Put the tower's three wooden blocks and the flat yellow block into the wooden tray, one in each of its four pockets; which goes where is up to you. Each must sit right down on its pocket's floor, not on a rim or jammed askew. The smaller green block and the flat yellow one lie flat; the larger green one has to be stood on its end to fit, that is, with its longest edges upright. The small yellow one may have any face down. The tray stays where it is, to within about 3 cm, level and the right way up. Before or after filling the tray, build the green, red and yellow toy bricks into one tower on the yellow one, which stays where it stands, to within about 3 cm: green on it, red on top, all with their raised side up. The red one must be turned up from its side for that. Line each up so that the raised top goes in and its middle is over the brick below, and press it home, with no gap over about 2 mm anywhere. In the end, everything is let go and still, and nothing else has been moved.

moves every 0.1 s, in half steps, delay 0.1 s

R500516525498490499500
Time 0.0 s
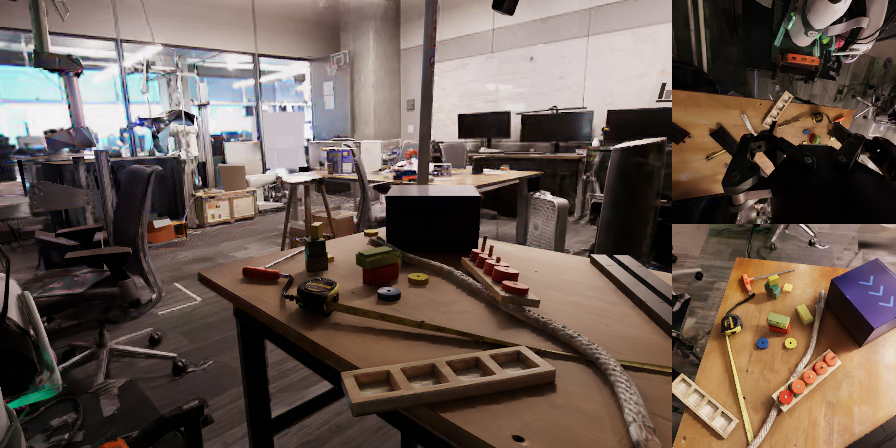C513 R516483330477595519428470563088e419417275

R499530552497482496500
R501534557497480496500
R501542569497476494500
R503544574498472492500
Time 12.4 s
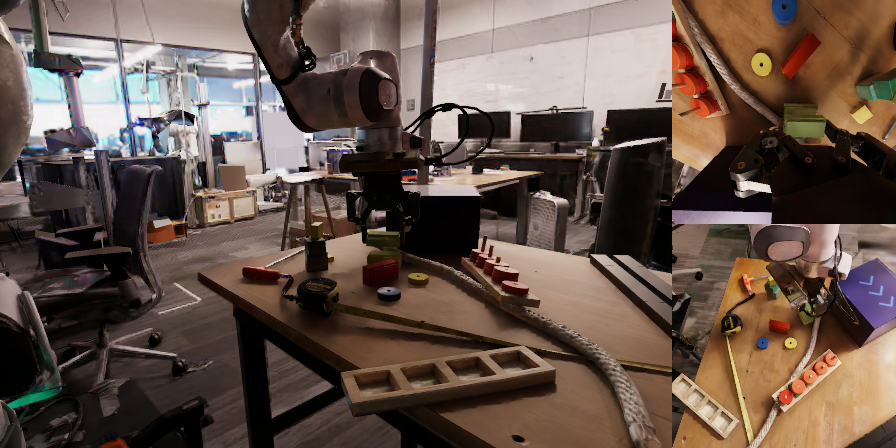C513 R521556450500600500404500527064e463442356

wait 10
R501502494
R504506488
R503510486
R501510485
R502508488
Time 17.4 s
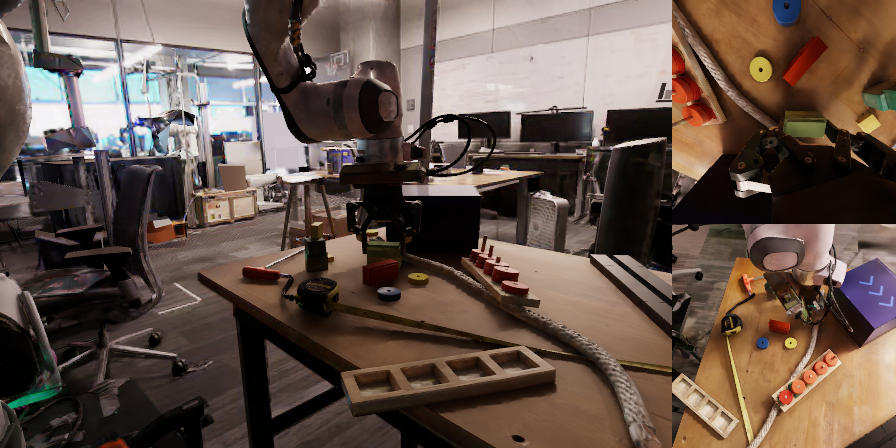C513 R521561447500600500404500526064e463442356

R496540491495500502490
R498520495497500501490
R499510497
R500500500
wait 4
R500502500497500501515
R500502500497500501516
R500502500497500501515
R502500501497500501509
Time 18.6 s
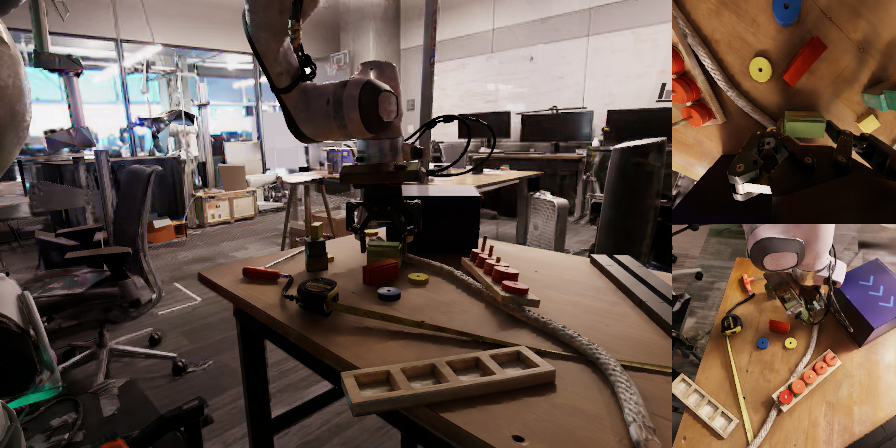C513 R521561447500600500403500526079e463442356

hold
R504498500
hold
hold
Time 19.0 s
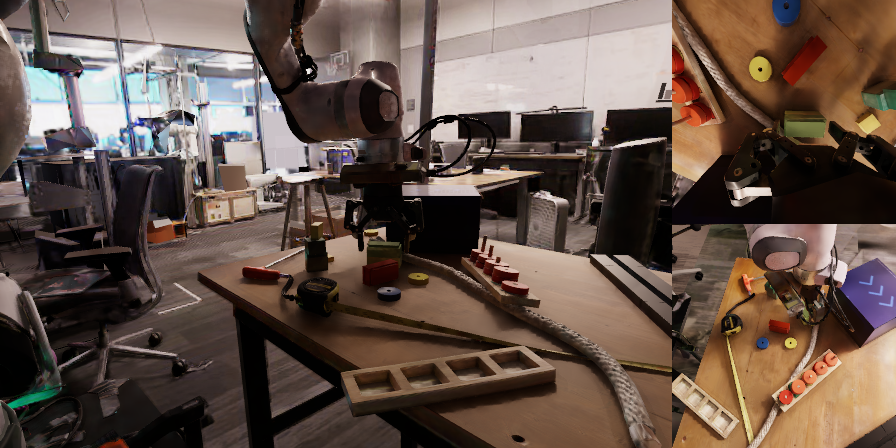C513 R521561447499600499404500526080e463442356

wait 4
R498478499
R498456499
R492422498
R487392495501502498500
R449384486501502498467
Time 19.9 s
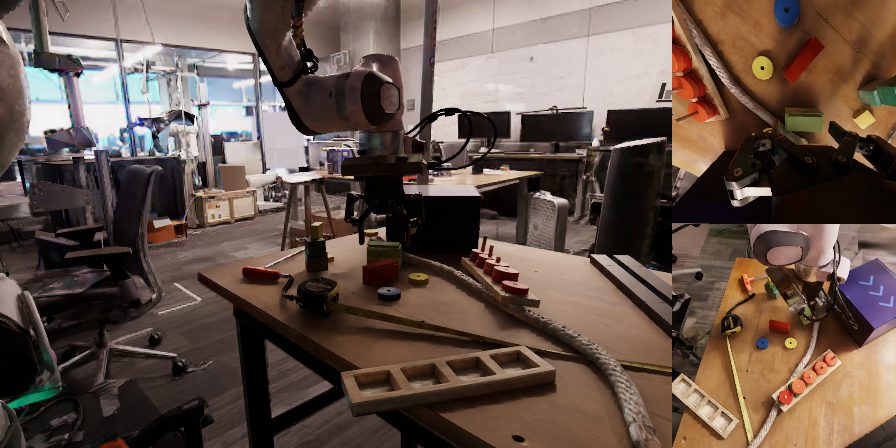C513 R521554448499600499404499526080e462440355

R409388478501504498467
R388416472499506497470
R380442465499506497479
R388460460499506497488
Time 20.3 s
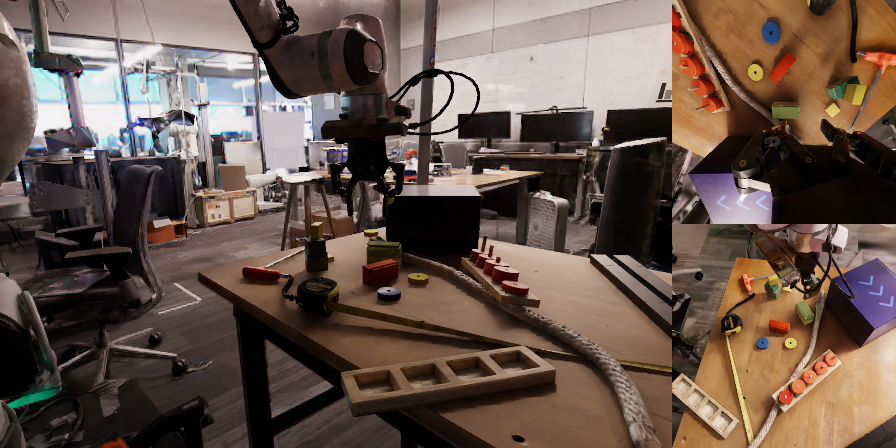C513 R509540449499600500404499527049e457433349

R420476459499506497500
R431482460499506497500
R438486464499506497500
R439490470501506498500
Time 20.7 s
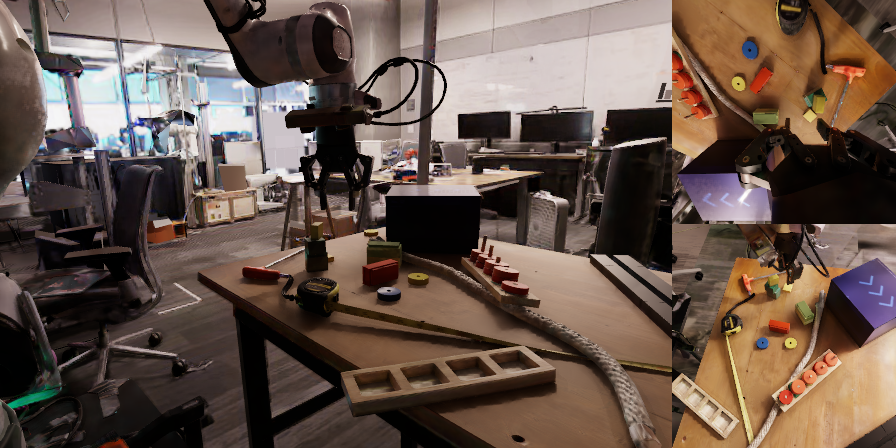C513 R497537446499600499404499528046e452428345

R444490472502506496500
R452490476502504496500
R467492478503504495500
R478500481503504495500
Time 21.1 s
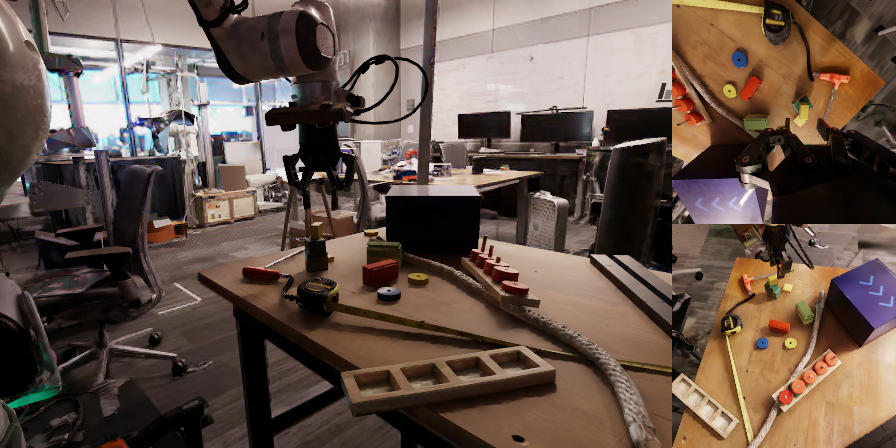C513 R490536445498600498404499529046e450426342

R488508484505504496500
R491514486505504496500
R494518490505504496500
R493518492505504496500
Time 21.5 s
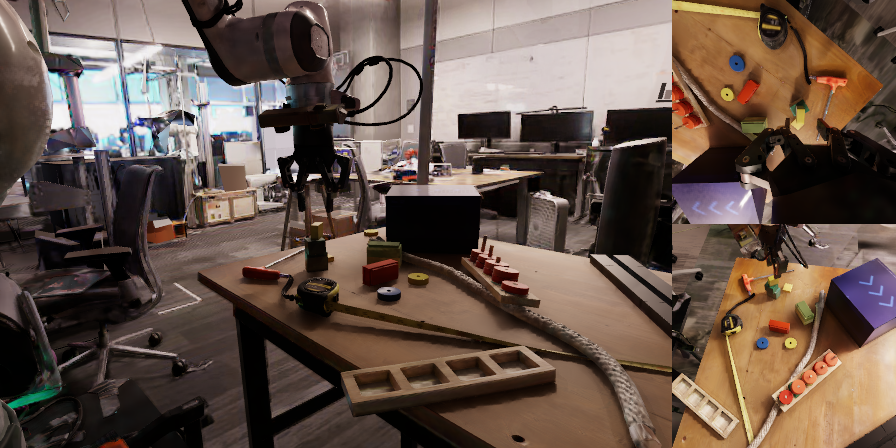C513 R489538443498600498404499530046e449425342

R494520494505504496500
R495516497505502496500
R496512498505502496500
R498508499505502496500
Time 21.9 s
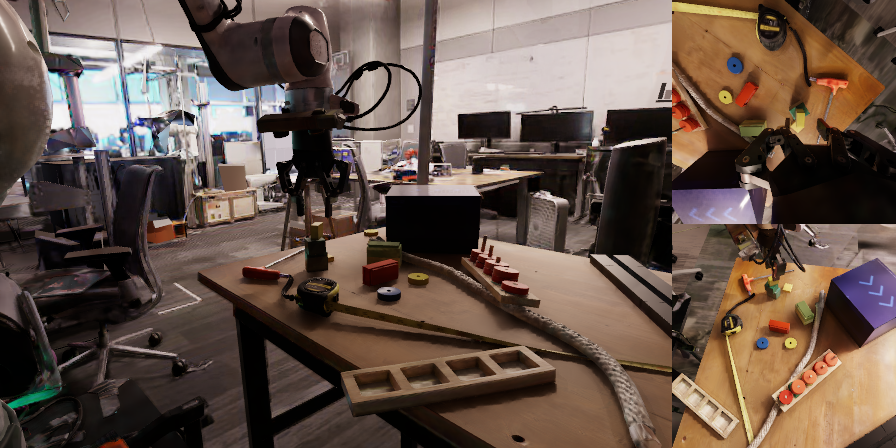C513 R488539443498600497405499530046e449425342

R498506499506502497500
R498506499506502497500
R496504498505502496500
R497500496
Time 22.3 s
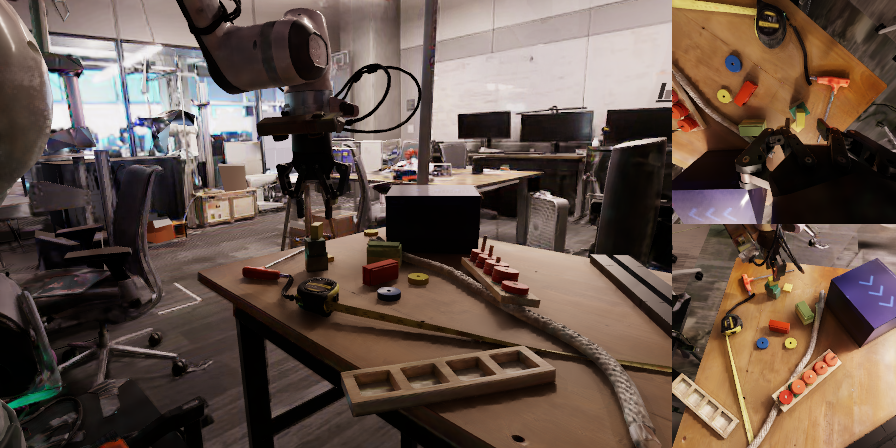C513 R488541443499600499405499530046e449425342

R497496496
R500492496
R503492495
R503494495
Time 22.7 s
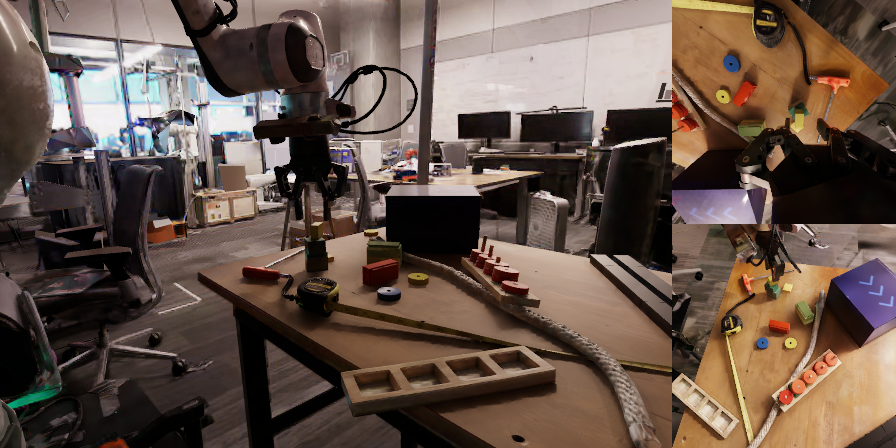C513 R488540443500600500405500531046e449425341

R504498497
hold
hold
hold
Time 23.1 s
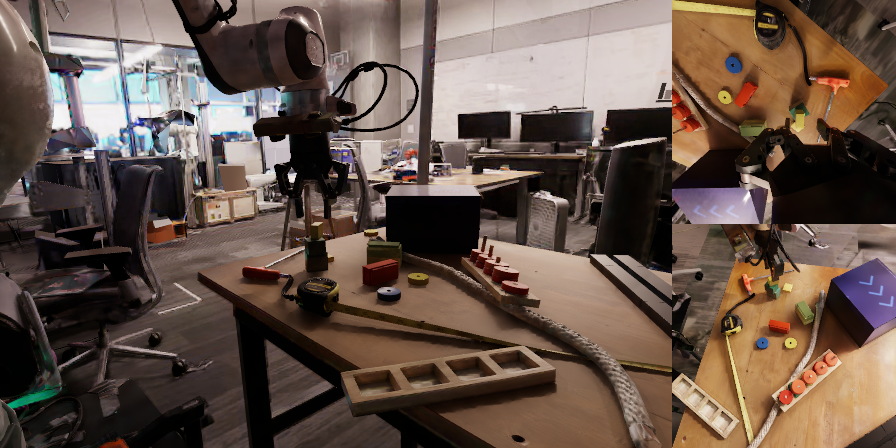C513 R488540442500600500405500531046e449424341

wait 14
R504514505500496500500
R506528506500492500500
R507536504500492500500
R507538504500492500500
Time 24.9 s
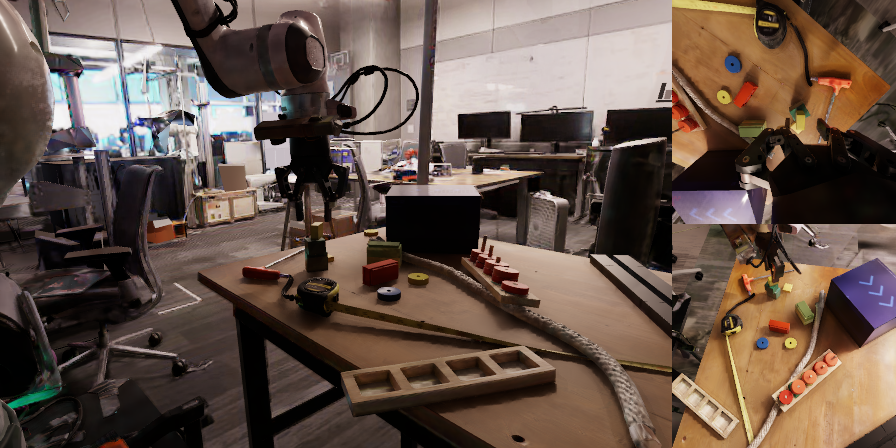C513 R488543443500600499404501529046e449425342

R505526503
R505514503
R504502502502498501483
R504498502502498501483
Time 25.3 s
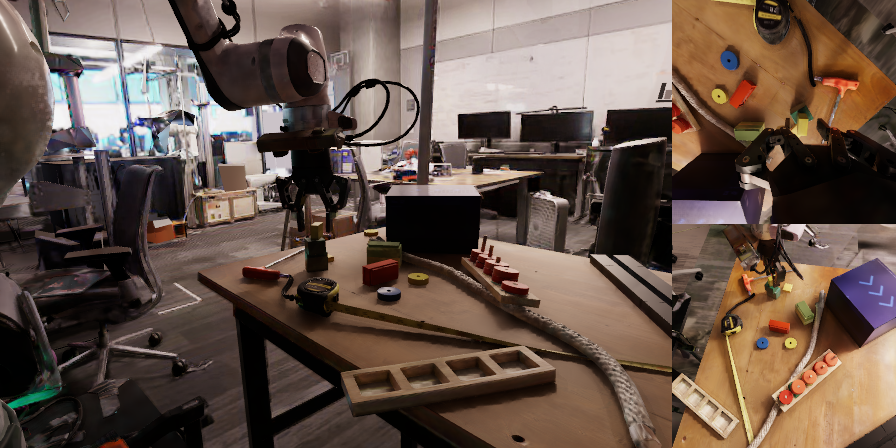C513 R488546443501600499404501527043e449426344

R504496502502498501486
R504498502502498501495
hold
hold
